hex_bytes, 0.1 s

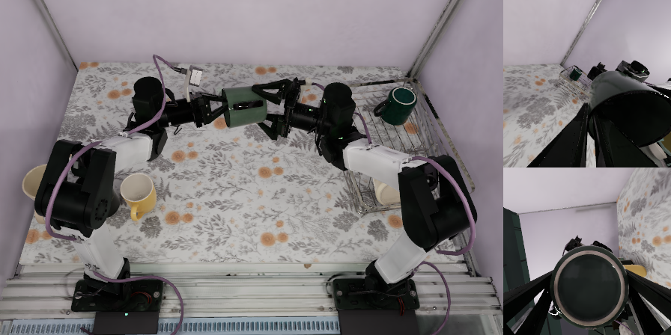R 41 661 558, -94 3 33, 0 100 -9, 86. L -25 680 578, 95 1 30, 24 -61 -75, 8. Camera 939, 4 86 51, 100 -4 0

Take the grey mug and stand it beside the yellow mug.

80080080080080080085B8008008007F9800806FFF
